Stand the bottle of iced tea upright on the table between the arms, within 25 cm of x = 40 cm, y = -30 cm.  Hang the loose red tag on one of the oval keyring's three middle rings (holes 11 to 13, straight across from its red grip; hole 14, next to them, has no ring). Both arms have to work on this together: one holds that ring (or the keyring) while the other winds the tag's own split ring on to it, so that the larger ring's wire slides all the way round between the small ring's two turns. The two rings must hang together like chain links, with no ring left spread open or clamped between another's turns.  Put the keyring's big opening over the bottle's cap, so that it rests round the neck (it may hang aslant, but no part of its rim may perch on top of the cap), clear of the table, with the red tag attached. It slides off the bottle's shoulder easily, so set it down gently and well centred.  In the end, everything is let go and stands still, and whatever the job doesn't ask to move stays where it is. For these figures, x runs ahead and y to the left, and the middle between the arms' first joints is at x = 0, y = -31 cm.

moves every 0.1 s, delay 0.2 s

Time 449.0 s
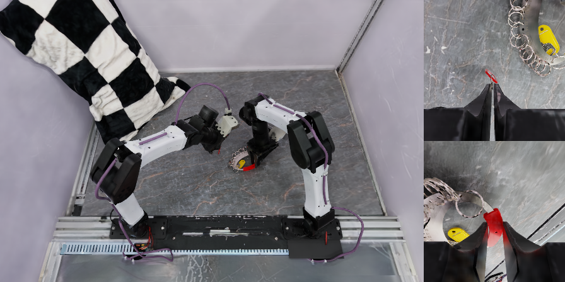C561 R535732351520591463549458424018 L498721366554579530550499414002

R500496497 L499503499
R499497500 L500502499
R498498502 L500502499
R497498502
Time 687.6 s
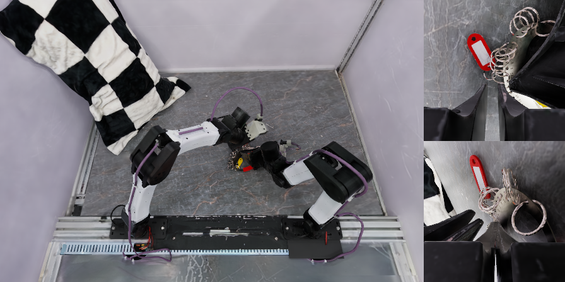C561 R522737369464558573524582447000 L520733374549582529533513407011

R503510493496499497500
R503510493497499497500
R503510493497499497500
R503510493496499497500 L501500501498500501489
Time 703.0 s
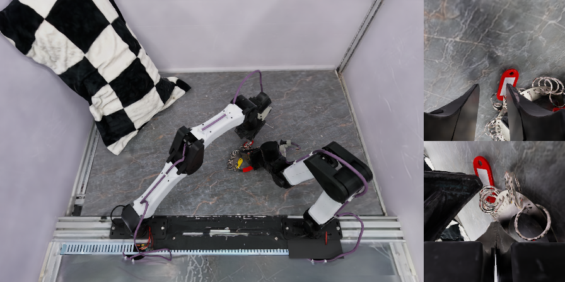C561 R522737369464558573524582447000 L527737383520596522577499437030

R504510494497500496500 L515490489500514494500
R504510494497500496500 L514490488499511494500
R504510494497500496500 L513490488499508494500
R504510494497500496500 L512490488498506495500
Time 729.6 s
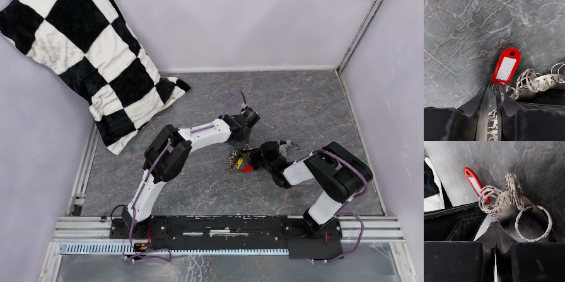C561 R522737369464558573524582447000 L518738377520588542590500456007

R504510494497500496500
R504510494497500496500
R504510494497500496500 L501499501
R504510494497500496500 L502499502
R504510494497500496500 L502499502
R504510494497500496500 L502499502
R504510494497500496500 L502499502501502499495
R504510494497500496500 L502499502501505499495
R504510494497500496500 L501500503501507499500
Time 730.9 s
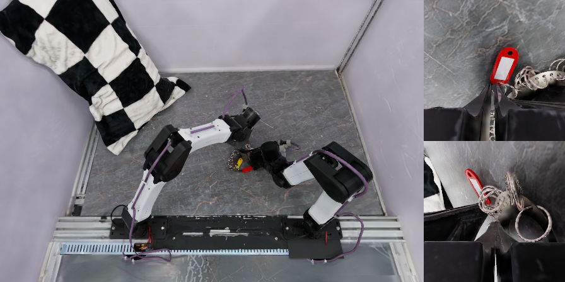C561 R522737369464558573524582447000 L518738376521589541588501453003

R505510495497500496500 L501500502500512498498
R505510495497501496500 L501500503501509498498
R506510496497501496500 L501500503501506498498
R506510496497501496500 L501500503501504498498
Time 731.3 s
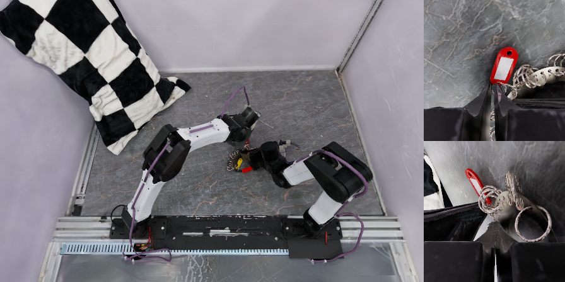C561 R521737368463558572524581447000 L518738376525589538584500445003

R506510496497501496500 L501500503501503498498
R506510496497501496500 L501500503500503498498
R506510496497501496500 L501500503500502498498
R506510496497501496500 L501500503
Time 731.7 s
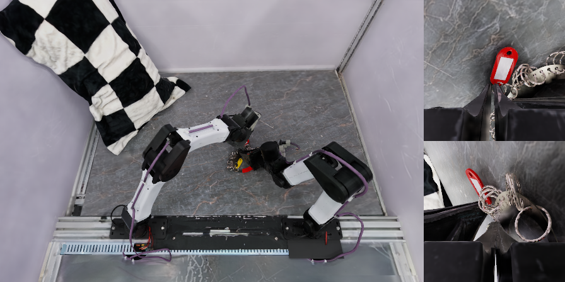C561 R521737368462558572524581447000 L518738376526589538582500443003

R506510496497501496500 L502500502
R507510496497501496500 L501501502
R507510496497501496500
R506510497497501496500
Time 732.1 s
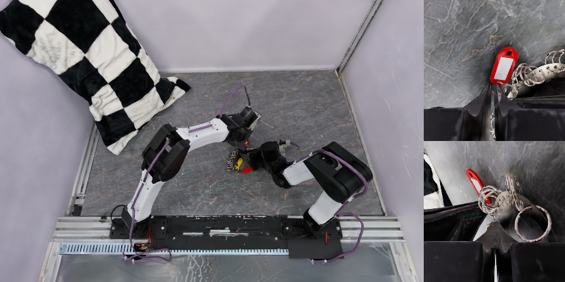C561 R521737368462558572524581447000 L519738376527589537581499441003

R506510496497501496500
R506510496497501496500
R507510496497502496500
R507510496497501496500
R507510496497501496500
R506510496497501496500
R506510496497501496500
R506510496497501496500
R507510496497501496500
R507510497497502496500
R506510496497501496500
R506510496497501496500
R507510496497501496500
R506510496497501496500
R506510496497501496500 L500501502
R507510496497501496500
R507510497497502496500 L500501502
R506510496497501496500
R506510496497501496500
R507510496497501496500
R507510496497501496500
R507510496497501496500
R506510496497501496500
R506510496497501496500 L501501502
R507510496497501496500 L501499502501501500498
R507510496497502496500 L501498502501503500498
R506510496497501496500 L501496503502505501498
R507510496497502496500 L501495503502507501498
R507510497497502496500 L502494503502508500498
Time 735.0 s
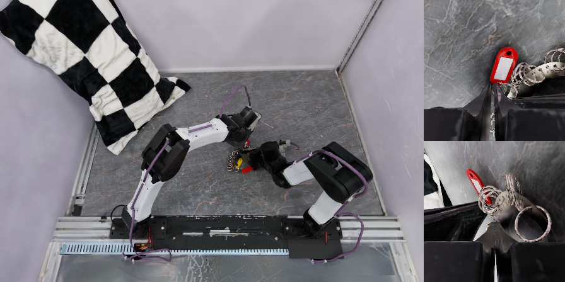C561 R521737368462558572524581447000 L519738376528589536579500439002

R507510497497502496500 L502494504502508500498
R507510496497501496500 L503494503501509499498
R507510497497502496500 L503494503502509499498
R507510497497502496500 L503494503502509499498
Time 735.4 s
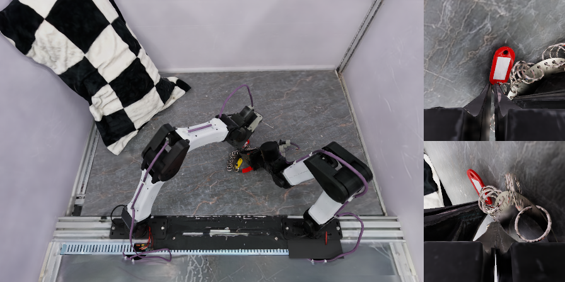C561 R521737368462558572524581447000 L519738376530589534574501433002

R507510497497502496500 L503494503502509499498
R507510497497502496500 L503494503502509498498
R507510497497502496500 L503494503501509498498
R507510497497502496500 L503494502501509498498
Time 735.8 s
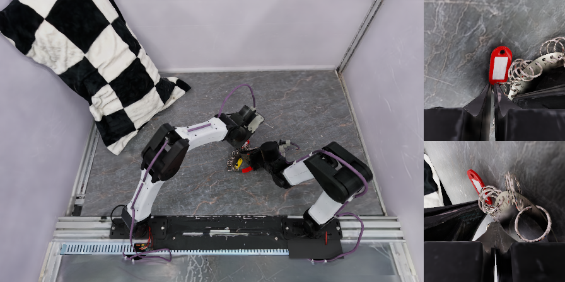C561 R521737368462558572524581447000 L519738376533589531568501426002

R507510497497502496500 L503494502501509498498
R507510497497502496500 L504494503502509498498
R507510497497502496500 L504494503502509498498
R507510497497502496500 L504494503502508498498
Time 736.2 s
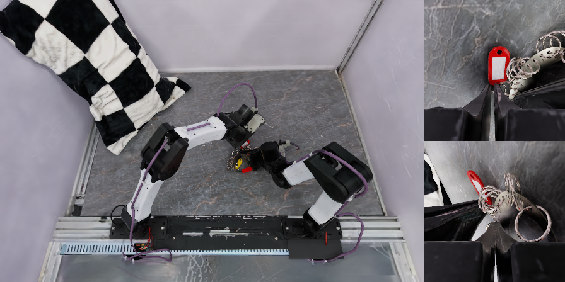C561 R521737368462558572524581447000 L519738376537589528561500421002

R507510497498502496500 L503494503502507499498
R507510497498502496500 L503494502502505499498
R507510497498502495500 L503494503502503499498
R507510497498502495500 L503494503
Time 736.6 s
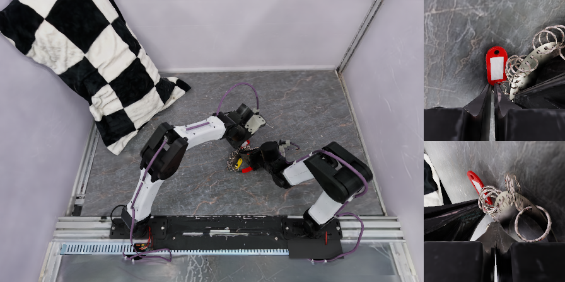C561 R521737368462558572524581447000 L519738376539588525554500416002

R507510497498502496500 L503494504
R507510497498502496500 L503494504
R507510497498502496500 L503494504
R507510497498502496500 L503494504
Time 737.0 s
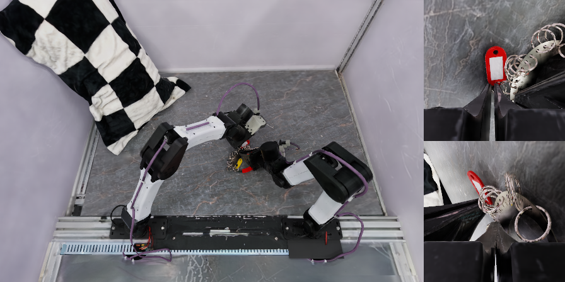C561 R521737368462558572524581447000 L519738376540588525552500415002

R507510497498502495500 L503494503
R507510497498502495500 L503494503
R507510497498502496500 L503494503
R507510497498502496500 L503494503
R507510497497502496500 L503494503
R507510497498502495500 L503494503
R507510497498502495500 L502495503
R508510498498502495500 L503495503
R509510498498503495500 L503495504
R509510498498503495500 L503495504
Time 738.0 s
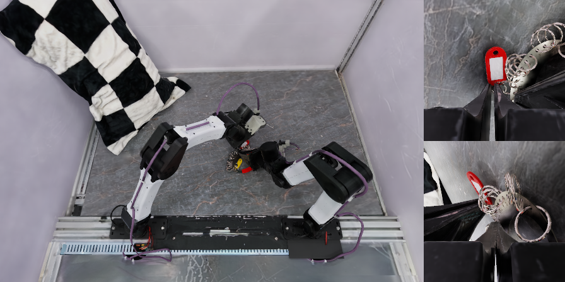C561 R521737368461558572524581447000 L519738375539589524552500415002

R509510498498503495500 L503496504
R509510498498503495500 L504496504
R509510498498503495500 L504496504
R509510498498503495500 L504495504501502498498
R509510499498503495500 L504495504502504497498
R509510498498503495500 L504495503502506497498
R509510499498503495500 L504496502501509497499
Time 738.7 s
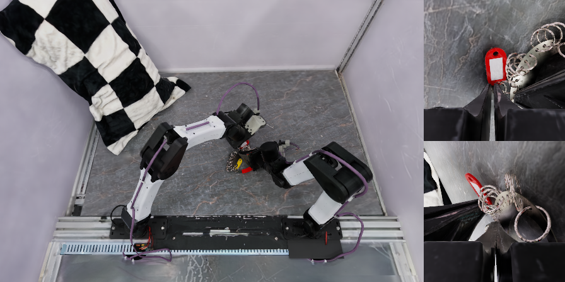C561 R521737367461558572524581447000 L519737375539589524552500415002

R509510499498503495500 L504496502501510496499
R509510498498503495500 L504496502501511496499
R509510499498503495500 L504496502501512496499
R509510499498503495500 L504496501502512497499
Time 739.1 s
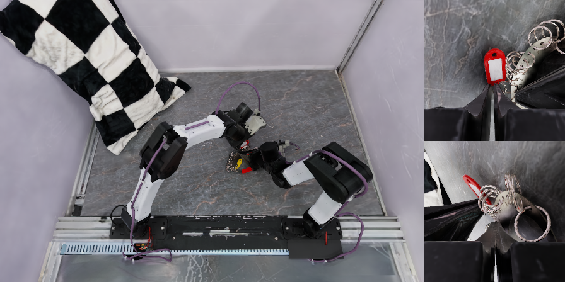C561 R521737367461558571524581447000 L519737375541589521547500412002

R509510499498503495500 L504496501502512497499
R509510499498503495500 L503496501502512497499
R509510499498503495500 L503496501501512496499
R509510499498503495500 L503496501501512496499
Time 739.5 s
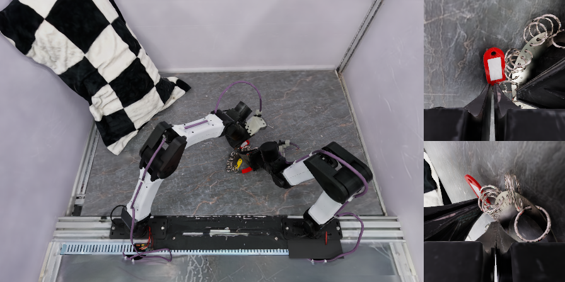C561 R521737367461558571524581447000 L519737375544588518538500408002

R509510498498503495500 L503496501501511496499
R509510499498503495500 L504496501501511497499
R509510499498503495500 L505496501501508497499
R509510499498503495500 L505497502501506497499
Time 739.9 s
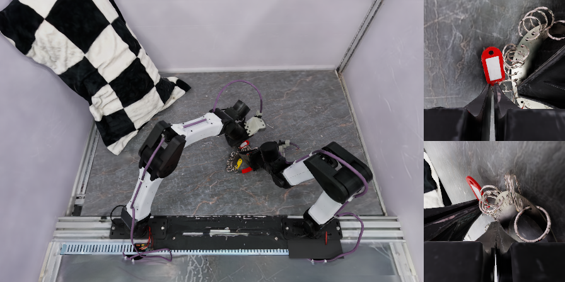C561 R521737367461558571524581447000 L519736375546588513530499405002

R509510499498503495500 L505499502501504497500
R509510499498503495500 L503501503501502498500
R509510499498503495500 L502502503
R509510499498503495500 L501502504
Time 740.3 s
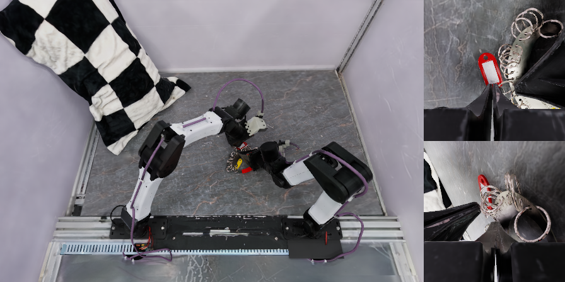C561 R521737367461558571524581447000 L520735375548587511525498403000

R509510499498503495500 L501502504
R509510499498503495500 L501502504
R509510498498503495500 L501503503
R509510499498503495500 L501503503
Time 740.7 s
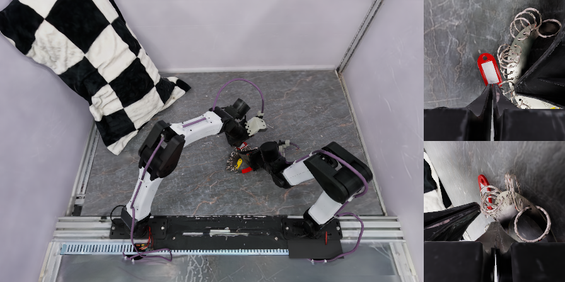C561 R521737367461558571524581447000 L520735375549587510524498403000

R509510499498503495500 L501503501
R509510499498503495500 L500503500
R509510499498503495500 L499504499
R509510499498503495500 L498504499
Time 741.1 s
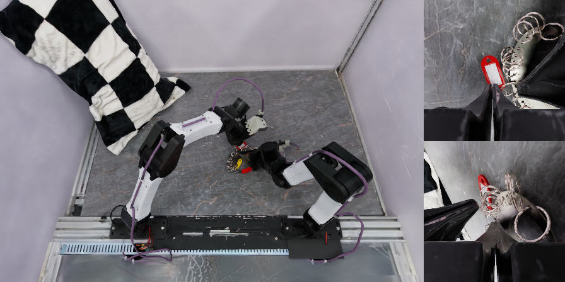C561 R521737367461558571524581447000 L520735376550586511524499403000

R509510499498503495500 L498504498
R509510498498503495500 L495503497501499498500
R509510499498503495500 L492502495503498496500
R509510499498503495500 L490499494505497494500
R509510499498503495500 L491490495506496492500
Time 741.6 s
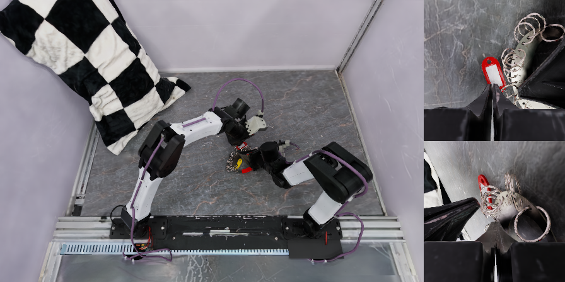C561 R521737367461558571524581447000 L520736375551585512524499403000

R509510499498503495500 L490490495506496492500
R509510499498503495500 L493490497504496494500
R509510499498503495500 L493489497504496494500
R509510499498503495500 L494489498505495493500
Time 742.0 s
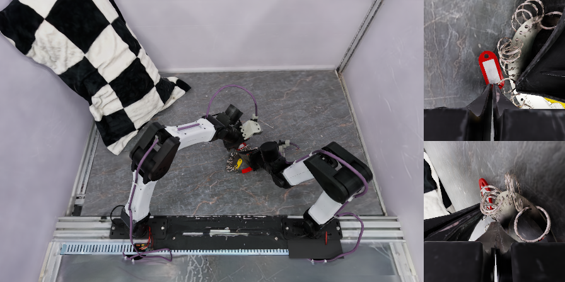C561 R521737367461558571524581447000 L517737374556581517525503403000

R509510499498503495500 L494488497505495494500
R509510499498503495500 L495489498503496495500
R509510499498503495500 L498489501502497497500
R509510499498503495500 L499489502502497498500
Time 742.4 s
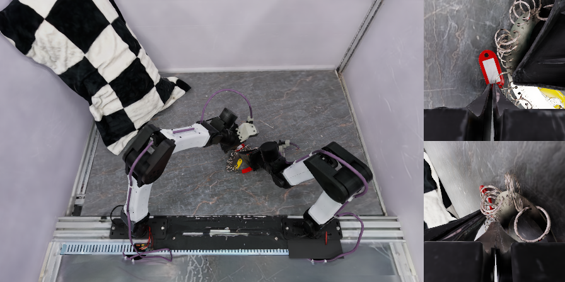C561 R521737367461558571524581447000 L516736372559578521527505404000

R509510498498503495500 L498489501501497498500
R509510499498503495500 L498489501501497498500
R509510499498503495500 L499489501501498499500
R509510498498503495500 L500490502
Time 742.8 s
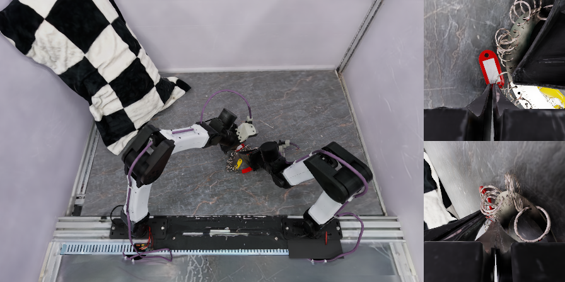C561 R521737367461558571524581447000 L515736372560577522528505404000

R509510498498503495500 L500493503
R509510499498503495500 L500496502
R509510499498503495500
R509510499498503495500
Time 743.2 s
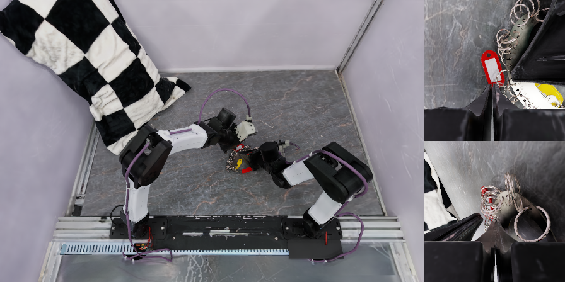C561 R521737367461558571524581447000 L515734372561576523529506405000

R509510499498503495500
R509510499498503495500
R509510498498503495500 L501497500
R509510498498503495500 L501494501
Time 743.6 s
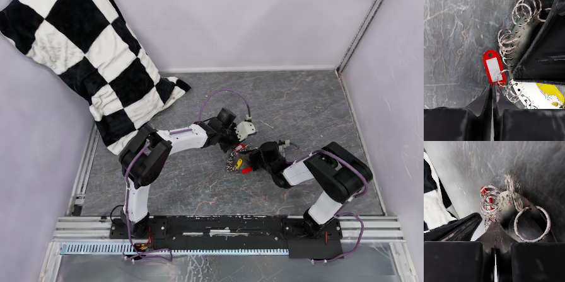C561 R521737367461558571524581447000 L515734373560576524530506405000

R509510499498503495500 L501491501
R509510499498503495500 L502488502
R509510499498503495500 L500487501
R509510498498503495500 L497489500501500498500
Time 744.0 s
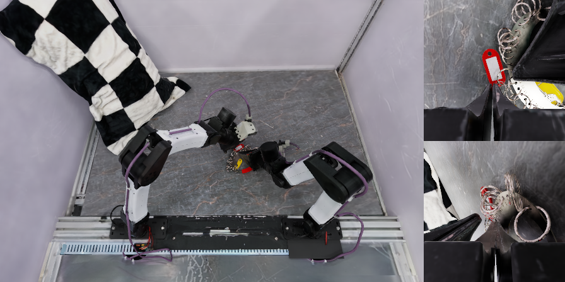C561 R521737367461558571524581447000 L515733372560577523530506405000

R509510499498503495500 L494492498
R509510499498503495500 L492496496501500498500
R509510499498503495500 L491502493
R509510499498503495500 L491506492499501498500
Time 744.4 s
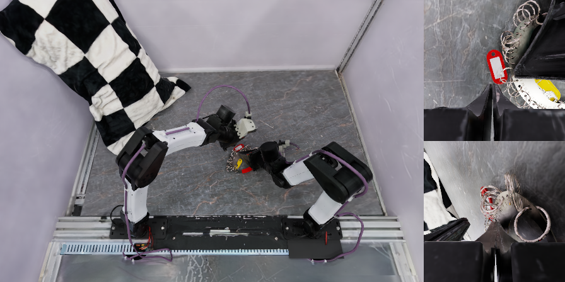C561 R521737367461558571524581447000 L514729373561575525531507405000

R509510499498503495500 L493506494500501497500
R509510499498503495500 L496504496500502497500
R509510499498503495500 L500501497501502497500
R509510499498503495500 L504500498501503497500
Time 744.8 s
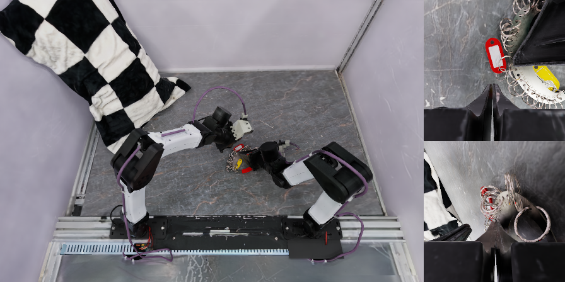C561 R521737367461558571524581447000 L511730371560576525532506405000

R509510499498503495500 L504501497501503497500
R509510499498503495500 L504502497500503497500
R509510499498503495500 L504502496500503497500
R509510499498503495500 L503502497500503498500
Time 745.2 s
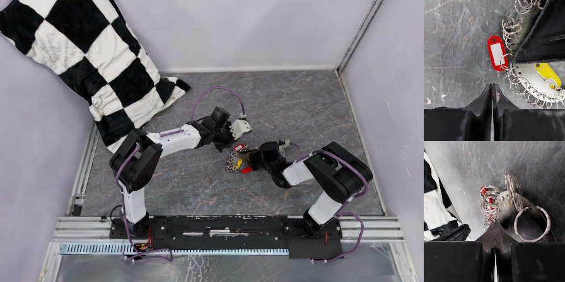C561 R521737367461558571524581447000 L510730372561575526532507406000

R509510499498503495500 L502501498
R509510499498503495500
R509510499498503495500
R509510499498503495500
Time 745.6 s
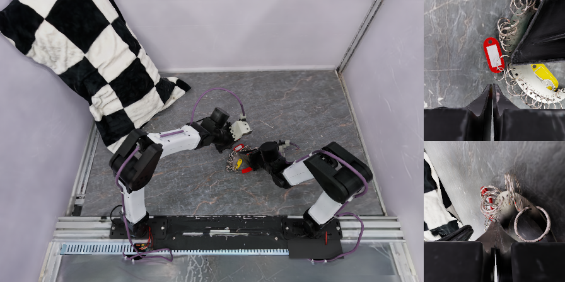C561 R521737367461558571524581447000 L511730371563574525531506405000

R509510498498503495500
R509510499498503495500
R509508499498503495532 L493496499499497499540
R509505499498503495532 L487491497499494498540
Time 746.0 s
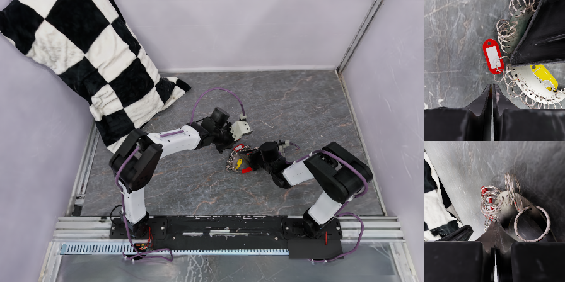C561 R521737367461558571524581447000 L511730371563573524530506405000

R509503498497503495528 L477482496498489497540
R512509492494502493500 L470473496498484495540
R511507493494502493500 L471473498498483494540
R510503494495502494500 L466476499498481495530
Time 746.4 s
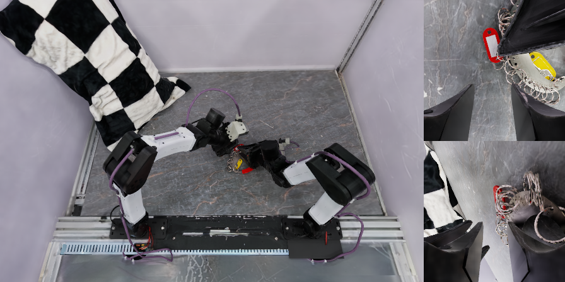C561 R520734369461556573523583449030 L507727369563573527533505406050

R509499497496502495500 L463481501497480496509
R508496498498502496500 L461485502497479497500
R506492500499502497500 L458486506497478498500
R504488502500502497500 L455489509498477498500
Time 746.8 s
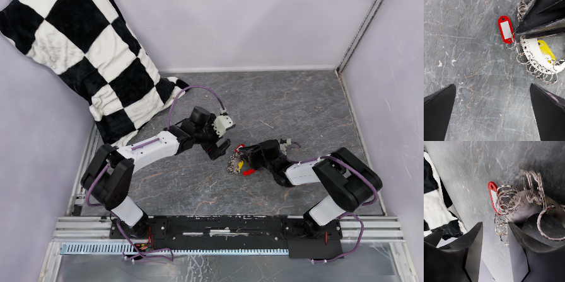C561 R522734367463560571526580445030 L497717368564567537547503412086

R502484505500503498500 L454493510497478499500
R500481506499503497500 L452497508497477500500
R497477507499504497500 L452497508497477500500
R495475508499504497500 L454498506497478500500
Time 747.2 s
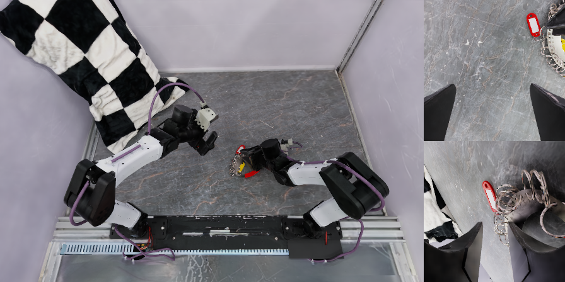C561 R523734364465566567529575441030 L485710371560563550563502422086

R492471508498504496500 L452498505497478500500
R489468510498505496500 L451498504498477500500
R487466511498505496500 L454499502497478500500
R486463512499506497500 L454498499498478500500
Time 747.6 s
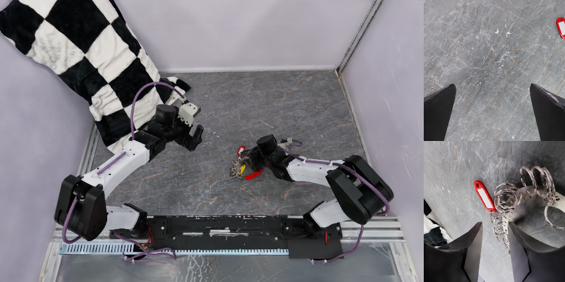C561 R524735362473576559536565433031 L472706373551559562577501436086

R485461515501507497500 L453498498498477500500
R483459520504508500500 L456500497497478500500
R480455523506508500500 L454500495497477500500
R477452527508509501500 L453499494497477500500
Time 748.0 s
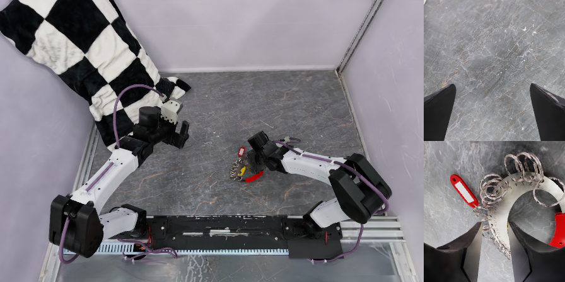C561 R525735355486589544547545424032 L459701374540555573587501451086

R474452530510509503500 L457502493497478500500
R475455529511509503500 L455502491497478500500
R477459527511508502500 L454503490496478500500
R476460527512508502500 L453505489496478500500
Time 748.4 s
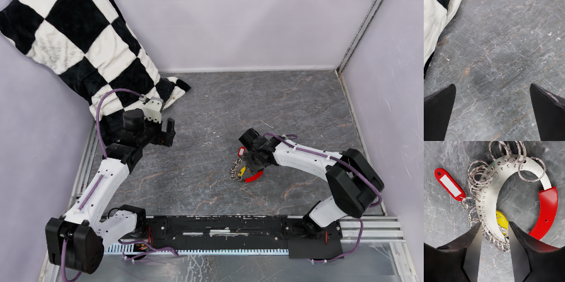C561 R526733351500594533551529419032 L446696372527551582595501468086

R474462528513507502500 L452505488496478500500
R474464528513507502500 L452506486496478500500
R475467527513507502500 L451506485496478500500
R475469527513507501500 L451506482496478500500
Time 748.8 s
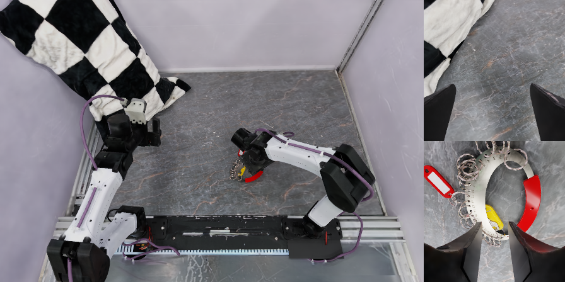C561 R526730348513596527554516417032 L433693370511548587599501487086

R475472526514506501500 L453506479496478500500
R475474525515506501500 L456506478495479499500
R476477524515505501500 L458506476495479499500
R476479524515505500500 L458506474495478499500
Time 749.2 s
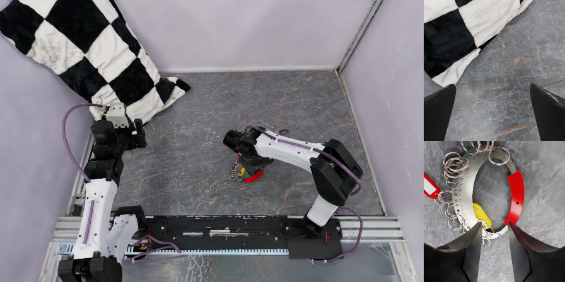C561 R528729345527594521555502417032 L419690364494545589600501506086

R475481525516504501500 L462506474495479498500
R475484525516504501500 L463503471495479498500
R476486524517503502500 L465502468494478497500
R474487525517503503500 L468500469493480497500
